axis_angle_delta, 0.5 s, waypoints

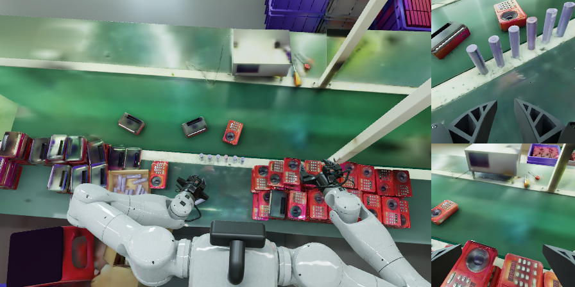R 366 -315 226, 79 21 -58, 27 -96 1, 89. L 318 135 63, 69 -24 -69, -46 -88 -15, 29. Camera 29 48 1366, 33 2 -94, 7 -100 0

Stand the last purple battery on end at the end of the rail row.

left position: -5.7 -2.1 0.9; rotation: 0.56 0.75 -0.34 48.0; gripper: 3.1
